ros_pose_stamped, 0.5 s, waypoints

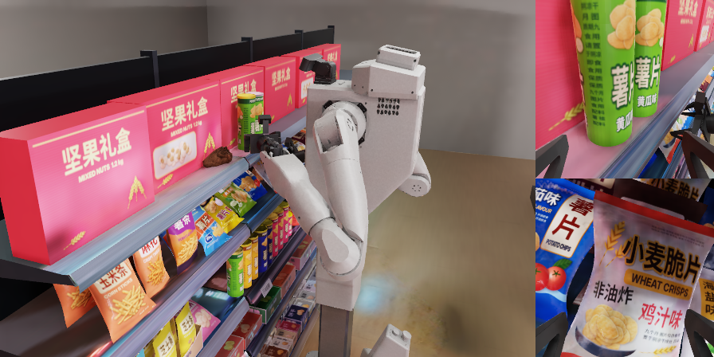R 364 -243 467, 93 2 -36, 13 -95 28, 89. L 313 111 680, 60 -80 1, -80 -60 -1, 89. Camera -360 1677 1139, 35 -87 -34, -93 -38 0
right_pose: {position: {x: 0.3638, y: -0.2434, z: 0.4667}, orientation: {x: 0.815, y: 0.137, z: 0.558, w: 0.080}}
right_gripper: {position: 0.0893}
left_pose: {position: {x: 0.3133, y: 0.1106, z: 0.6803}, orientation: {x: 0.628, y: -0.318, z: 0.636, w: 0.316}}
left_gripper: {position: 0.0889}

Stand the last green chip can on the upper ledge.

right_gripper: {position: 0.0892}
left_pose: {position: {x: 0.2674, y: 0.1565, z: 0.5967}, orientation: {x: 0.606, y: -0.369, z: 0.601, w: 0.368}}
left_gripper: {position: 0.0900}
